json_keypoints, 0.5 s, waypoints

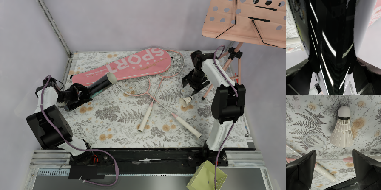R 359 -236 109, 9 -2 -100, -78 -62 -5, 63. L 312 330 136, 42 -47 -77, 90 35 27, 66. Camera -175 -1 955, 51 3 -86, 1 -100 -3
{"right": {"points": [348.2, -233.0, 228.2, 391.1, -210.2, 110.9, 326.2, -261.8, 106.5]}, "left": {"points": [261.5, 386.6, 228.7, 350.3, 345.2, 147.3, 273.4, 314.7, 124.1]}}

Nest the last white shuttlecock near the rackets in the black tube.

{"right": {"points": [343.4, -242.5, 225.8, 377.8, -217.1, 106.2, 312.9, -269.3, 105.4]}, "left": {"points": [261.0, 387.1, 227.9, 331.8, 338.4, 141.3, 291.5, 322.5, 129.0]}}
